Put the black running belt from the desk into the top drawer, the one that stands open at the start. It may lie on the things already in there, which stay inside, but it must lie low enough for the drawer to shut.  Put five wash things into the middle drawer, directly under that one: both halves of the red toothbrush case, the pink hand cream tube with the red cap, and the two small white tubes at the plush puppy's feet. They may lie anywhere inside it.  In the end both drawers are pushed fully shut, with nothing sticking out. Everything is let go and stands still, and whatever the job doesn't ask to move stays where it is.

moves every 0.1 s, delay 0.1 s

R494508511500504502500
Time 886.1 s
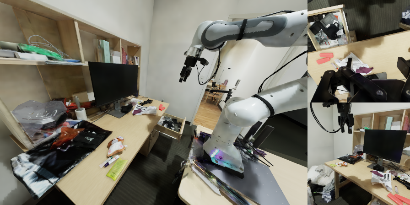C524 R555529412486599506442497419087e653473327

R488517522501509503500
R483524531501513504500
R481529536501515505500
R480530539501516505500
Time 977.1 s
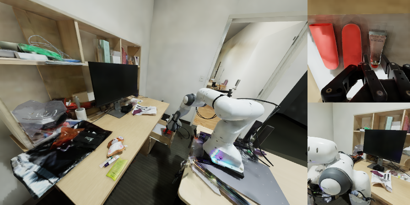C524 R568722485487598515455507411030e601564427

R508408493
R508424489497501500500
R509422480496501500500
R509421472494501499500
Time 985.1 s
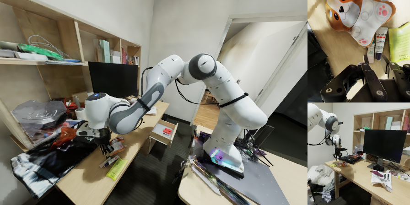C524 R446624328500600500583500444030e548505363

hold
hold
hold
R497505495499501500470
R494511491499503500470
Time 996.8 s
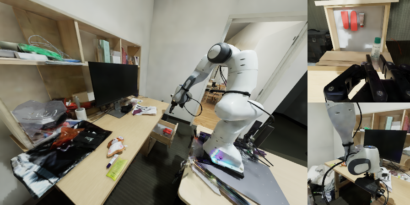C524 R565629470490598517454511412020e604478398

R507548515498498501490
R502551516
R498552516
R496553516499498501490
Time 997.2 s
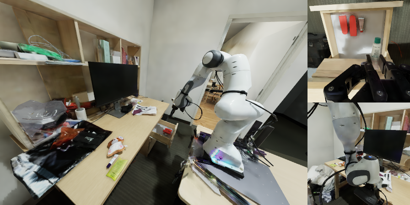C524 R569641470489598515453508412020e604486407

R495554516
R495554516
R495554516500497500490
R495555516500497500490
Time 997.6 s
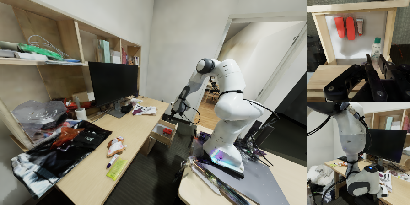C524 R569656471487598514452506412020e602498416

R495554516500496500490
R496555516501496500490
R496555516501497500490
R496556515501497500490
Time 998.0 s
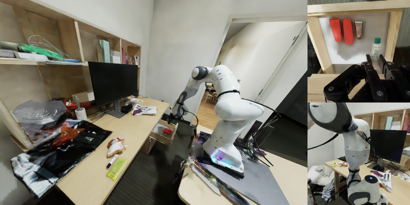C524 R568670472487598512453505412020e600510422

R495556515500497500490
R494556515500496500490
R494556516500496500490
R494556516500496501490
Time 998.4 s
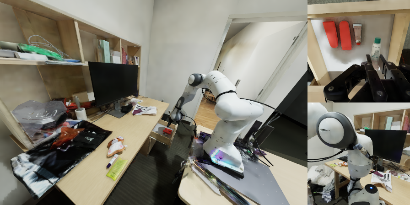C524 R568685472486598511453503412020e600524427

R494557515500497501490
R493557515499497501490
R493557514499497501490
R492554513499497501490
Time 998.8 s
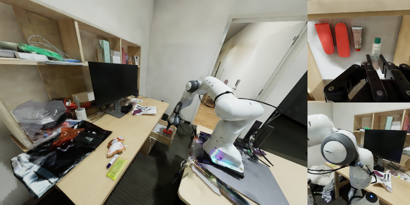C524 R567700473486598510454502411020e599538429

R492548513498497501490
R493541512498497501490
R494530512499498501490
R496524511
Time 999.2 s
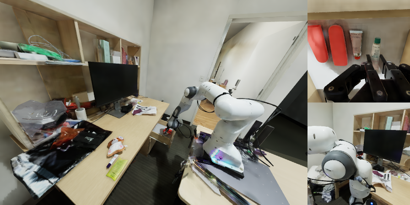C524 R566712474485598509454501411020e600551429

R496521509
R496519508498497501490
R497516507498497501490
R497514507498497501490
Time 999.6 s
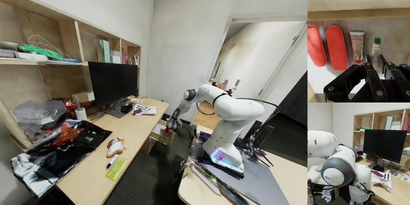C524 R565717475485598509454501411020e600556429

R498514507
R498514506
R498515505
R497513505
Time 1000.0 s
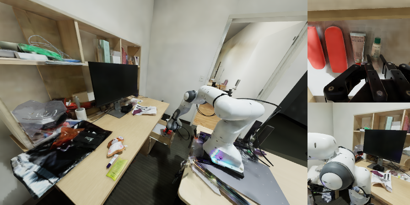C524 R565720476484598509454501411020e601559428

R498510504
R498508505
R498506505499498500514
R498505505499498500506
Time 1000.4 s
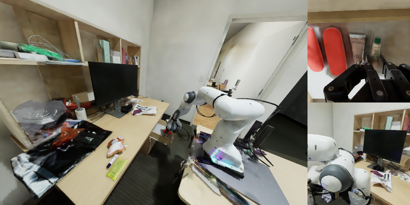C524 R565721476484598509454501411020e601562428

R498504504499498500506
R498504503
R499503502
R500502501
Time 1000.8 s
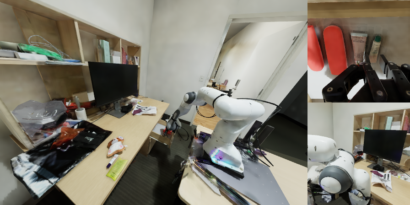C524 R565722477484598508456500410025e601562428

hold
hold
hold
hold
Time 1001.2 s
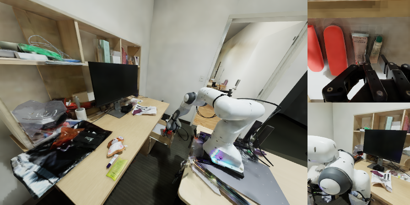C524 R565723477484598508456500410025e602562428

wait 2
R502475499
R503451498502501499500
R505427497502501498500
R509411494502501497500
R511427491501502496500
R513424484500503496500
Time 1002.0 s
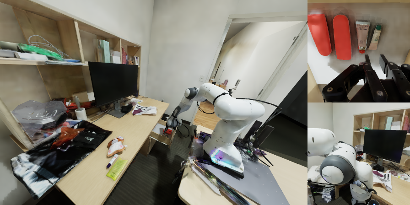C524 R563709479483598511457502410025e601550429

R512422478500503495500
R509416471498503495500
R509433475498504495500
R507429471497504495500
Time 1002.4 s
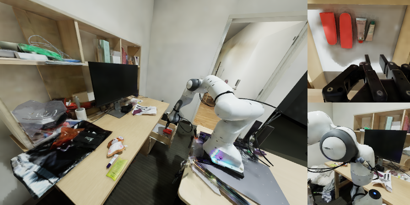C524 R564690477485598510458503409025e599531428

R506427466495504493500
R505420461494504493500
R505435468495504494500
R501433464496502494500
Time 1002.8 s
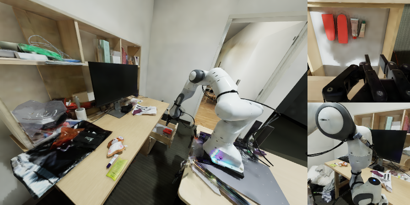C524 R562673471489599507459502409025e597513423

R497433459496500494500
R490433451496496495500
R484432447497493495500
R481434444498491495500
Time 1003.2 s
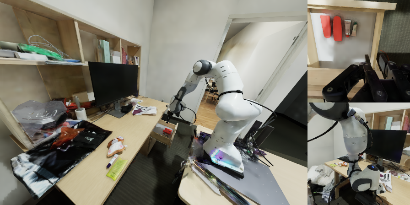C524 R558658462493600502464500407025e596497413

R481436443499490495500
R481440442500490495500
R480443442500489496500
R483450447501491496500
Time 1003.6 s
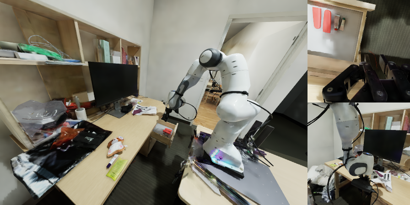C524 R549642447496600499478499403025e594484401

R485457452501492496500
R487464457501493496500
R486470459501492497517
R484474460502490498517
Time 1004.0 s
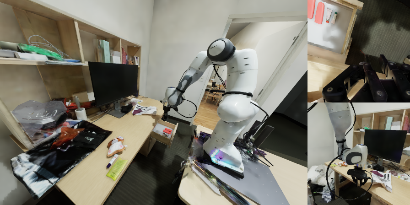C524 R541632433499600498491498400026e594476389

R483476460502489499515
R482479460502487499506
R481481460502486499500
R481483462502486499500
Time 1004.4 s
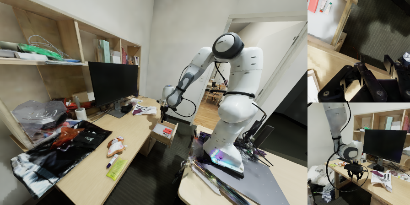C524 R533627422499600498504498400042e593473383

R481485462502485499500
R480487463502485499500
R480489464502485499500
R479490465502485499500
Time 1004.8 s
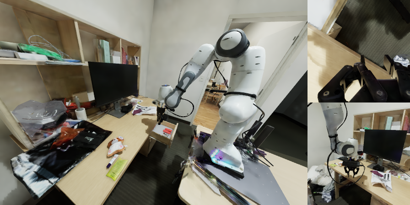C524 R524625409500600498521498402042e591472379

R478490466502485500500
R476490468502485500500
R475491468503485500500
R473492468503484499500
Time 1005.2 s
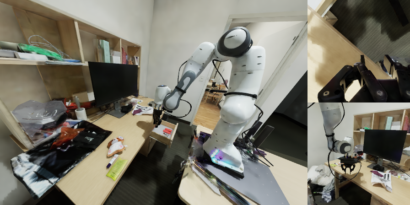C524 R516624398499600498536498407042e589472376

R473493468502485499500
R471495467502485499500
R470497467501485500500
R470498468501485500500
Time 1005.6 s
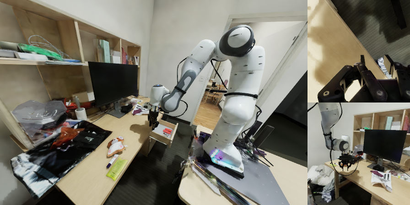C524 R508621387500600499551499414042e586472373

R469499467501484500500
R469500467501484499500
R469500467501485499500
R468500466500485499500
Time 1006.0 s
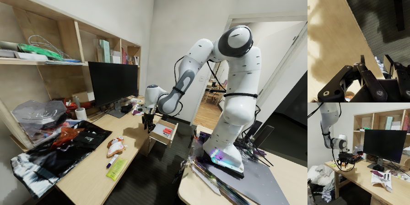C524 R499620376500600500565500424042e582473372

R467500466500484500500
R467500466501484500500e479511496
R467500466501485500500e478512495
R467500465501485500500
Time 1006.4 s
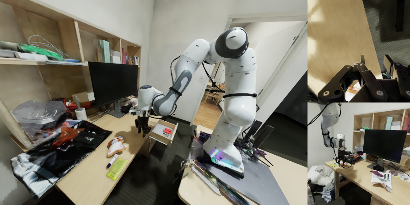C524 R490620364500600499577500436042e577476372

R467500467501485500500
R467501468501484499500
R467502468501484499500
R466502467501484500500
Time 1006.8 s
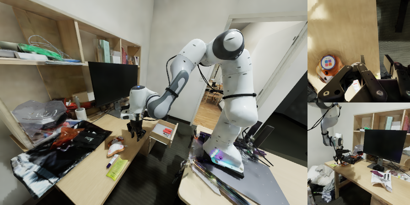C524 R481618353500600499587500450042e572479370

R465502466501484500500
R465503465501484500500
R465503465501484500500
R465506464501488500500
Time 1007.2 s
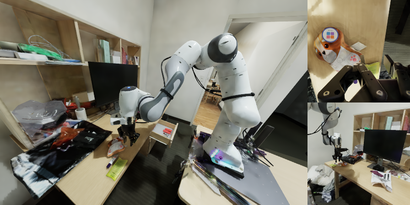C524 R472618342500600499594500465042e565484369

R464509464501492500500
R466510467501495500500
R473510476501497500500
R476511482
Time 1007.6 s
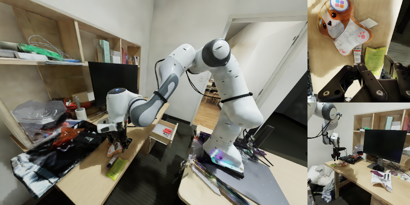C524 R463619331500600498597500475042e559490367

R479511486
R480510488
R482509489
R485508490503501500500
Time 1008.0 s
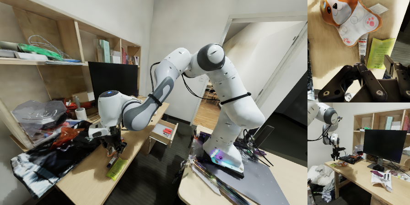C524 R458621326500600497597499477042e554495365

R487508492503502500500
R488507493503502500500
R489507494503502501500
R489506494503502501500
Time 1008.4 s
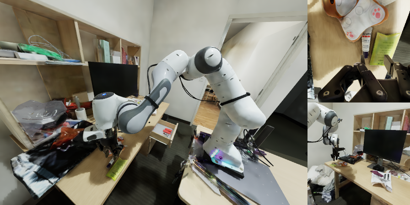C524 R455622323501600497597498477042e552498364

R490506494503502501500
R492505496503502501500
R494504498504503501500
R496504500504503501500
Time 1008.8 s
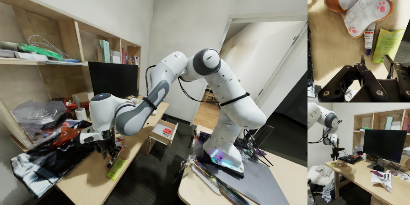C524 R454623321501600497597498478042e550500363

R497503501504503501500
R497503501503503501500
R497502501503503501500
R498502500503502500500
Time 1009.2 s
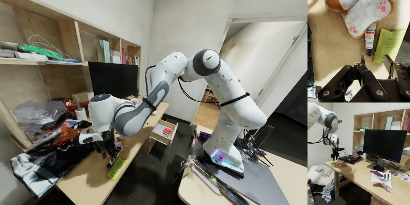C524 R453623322501600498597499477042e550500363

R499501499
hold
hold
hold
